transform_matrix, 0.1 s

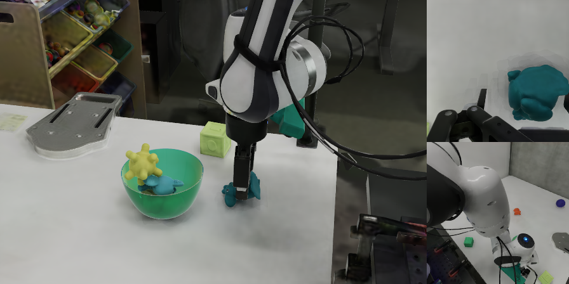R 418 -317 27, 0 0 -100, -4 100 0, 87. Camera 310 526 646, 17 -84 -52, -98 -20 0
matrix: -0.999 -0.043 0.001 0.418 -0.043 0.999 0.004 -0.317 -0.001 0.004 -1.000 0.027; gripper: 0.087

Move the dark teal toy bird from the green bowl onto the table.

matrix: -0.999 -0.043 -0.001 0.417 -0.043 0.999 0.005 -0.317 0.001 0.005 -1.000 0.059
